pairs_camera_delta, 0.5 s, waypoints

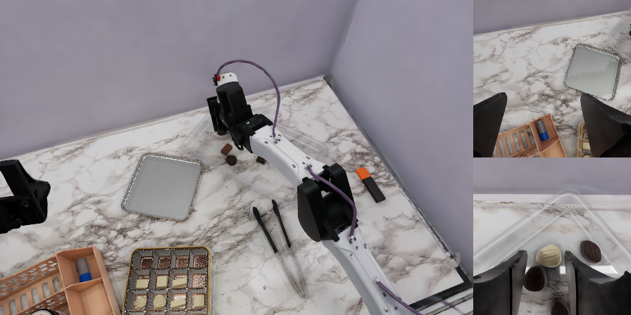R -41 -129 926, -31 -42 85, 94 -29 20, 43. L -351 49 474, -13 -54 83, 99 -13 7, 87. Camera 765, 0 -53 -85

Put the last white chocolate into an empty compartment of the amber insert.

R: position x=+2 y=+6 z=+14 rotation rx=-0.2 ry=+0.8 rz=+0.5 grip=+1 | L: position x=+1 y=+1 z=+0 rotation rx=+0.2 ry=-0.1 rz=+0.0
